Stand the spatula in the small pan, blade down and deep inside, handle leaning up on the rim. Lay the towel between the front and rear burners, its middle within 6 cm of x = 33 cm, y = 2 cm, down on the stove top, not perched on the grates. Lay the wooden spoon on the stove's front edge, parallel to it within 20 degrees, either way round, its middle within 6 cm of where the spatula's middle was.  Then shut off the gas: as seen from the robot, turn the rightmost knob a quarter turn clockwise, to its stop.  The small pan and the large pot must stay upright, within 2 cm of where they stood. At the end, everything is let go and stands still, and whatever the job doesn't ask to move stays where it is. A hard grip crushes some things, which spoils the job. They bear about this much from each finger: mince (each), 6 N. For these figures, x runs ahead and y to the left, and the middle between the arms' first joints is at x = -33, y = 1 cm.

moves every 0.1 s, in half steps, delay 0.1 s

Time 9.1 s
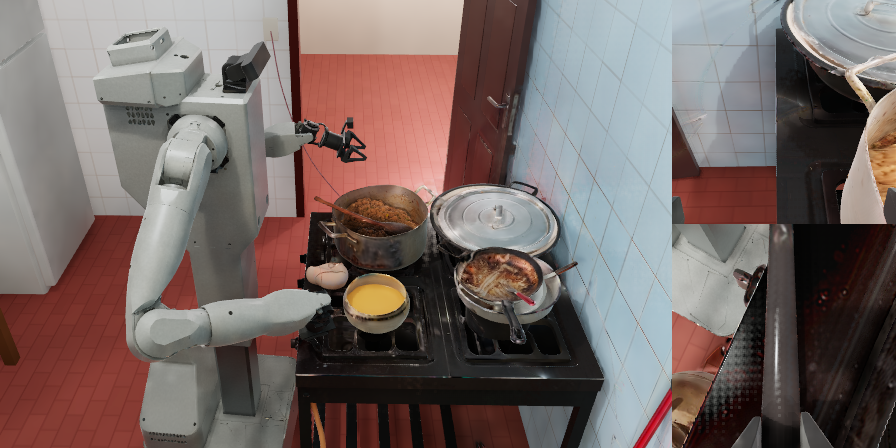C534 R479827580488589544592494538018e392756506 L524769749593537498498499400089e370779741

R521370486496500498490
R540380480494502497490
R566410477493504493490
R578436473491504491490
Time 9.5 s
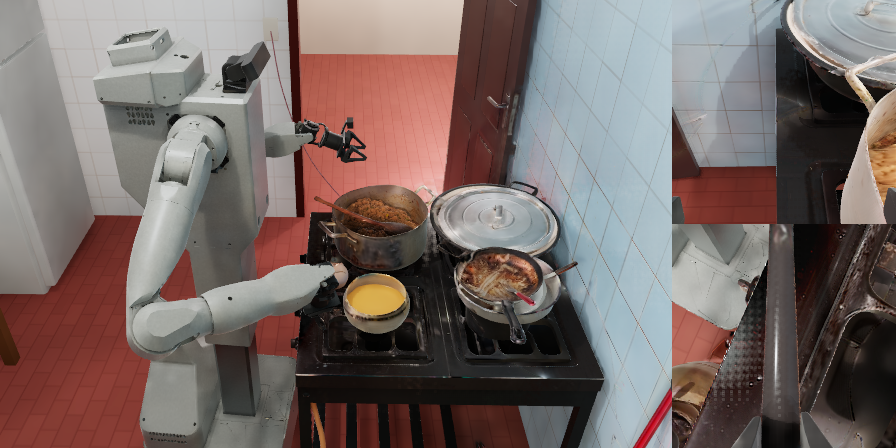C534 R484804577489590541593494537018e397749500 L524769749593537498498499400089e370779741

R582456475491504493490
R586468476493504493490e565502503
R590472476493504491490e566496501
R597470469491506491490
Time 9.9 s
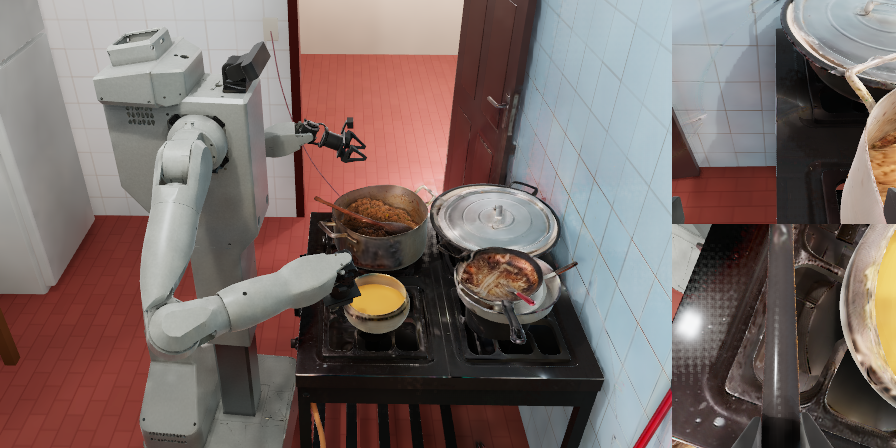C534 R498797573494593537593492536018e407751501 L524769749593537498498499400089e370779741

R609464464489506489490
R611464470491506489490e578494510
R600466477493506491490e577486506
R603464469491506491490e575482506
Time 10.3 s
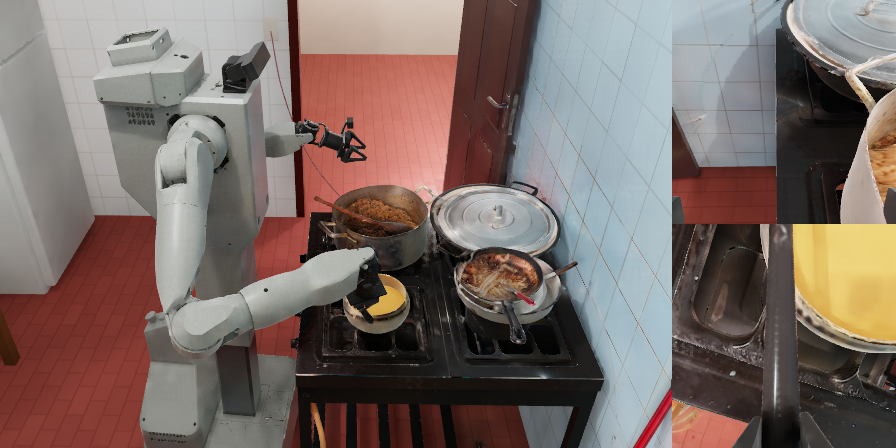C534 R516792567500595530594490533018e420751503 L524769749593537498498499400089e370779741

R617468465487506487490e582488515
R626468472482506482490e587492523
R587508519471502475490e563506525
R543548560462498470490e539520528
